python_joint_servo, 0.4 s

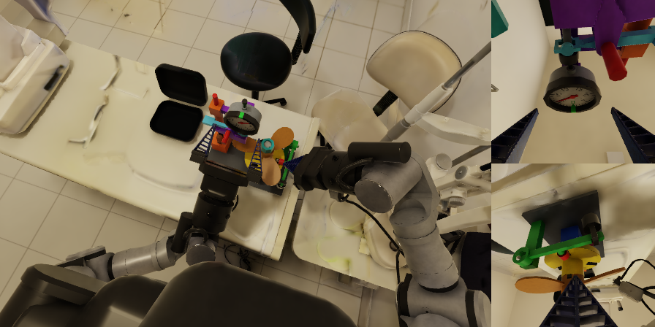R joints -46 -43 24 -109 -73 79 69, 407 -39 145, 18 54 -82, -95 31 0, 0. L joints -5 26 -50 -116 69 -57 -14, 391 96 278, 90 -4 44, 1 100 6, 103. Camera 163 0 786, 32 10 -94, 31 -95 0
right.servo_j([-0.801, -0.757, 0.412, -1.896, -1.281, 1.378, 1.203])
right.gripper.move(0.000)
left.servo_j([-0.081, 0.446, -0.868, -2.016, 1.200, -0.994, -0.238])
left.gripper.move(0.103)

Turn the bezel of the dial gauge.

left.servo_j([-0.130, 0.422, -0.852, -1.968, 1.211, -0.993, -0.268])
